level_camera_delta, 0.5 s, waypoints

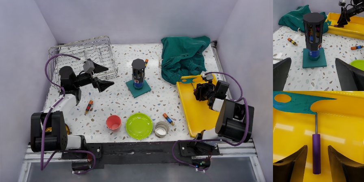R 368 926 515, -21 57 79, 96 0 26, 41. L -142 731 499, 92 1 39, 39 -2 -92, 86. Camera 961, 0 87 49, 100 0 0

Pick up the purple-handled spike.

R498514496499499500499 L500500500499500500500
